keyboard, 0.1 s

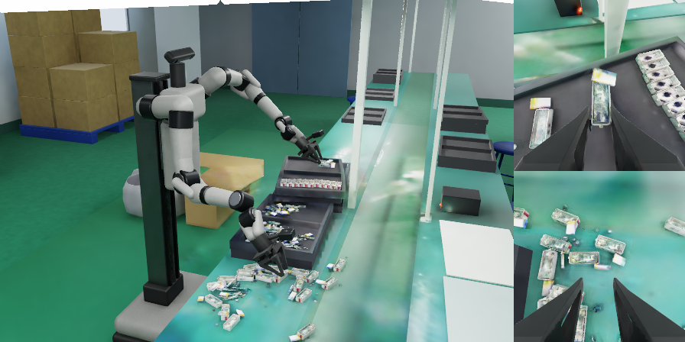R 80 805 1303, 59 78 -21, -32 -2 -95, 40. L 283 700 2048, 68 64 -36, -48 1 -88, 26. Camera 875, 0 34 94, 100 0 0

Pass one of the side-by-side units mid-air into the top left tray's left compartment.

R> f10 s3 L> d2 f5 w8 x11
